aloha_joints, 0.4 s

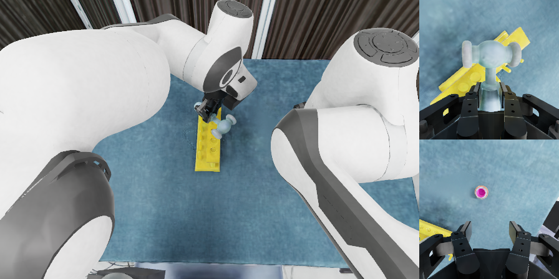R joints 10 -28 2 -150 0 122 30, 378 -178 281, 1 -2 -100, -89 -45 0, 54. L joints -16 18 -8 -114 7 121 53, 507 42 157, -17 13 -98, -80 57 21, 25. Camera 137 -2 859, 38 5 -92, 10 -99 -1
[-0.276, 0.321, -0.143, -1.998, 0.119, 2.104, 0.917, 0.30, 0.166, -0.488, 0.027, -2.615, -0.005, 2.137, 0.516, 0.64]

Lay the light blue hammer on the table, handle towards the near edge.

[-0.226, 0.178, -0.089, -2.192, -0.007, 2.175, 0.690, 0.00, 0.247, -0.309, 0.033, -2.514, 0.017, 2.202, 0.333, 0.64]
